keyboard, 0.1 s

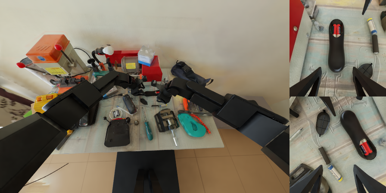R 103 516 285, -31 94 15, 45 1 89, 53. L -2 545 353, 68 73 4, 8 -3 -100, 56. Base. Camera 594, 1 87 49, 100 -1 0

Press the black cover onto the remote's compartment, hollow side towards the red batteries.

L> a7 r8 w2
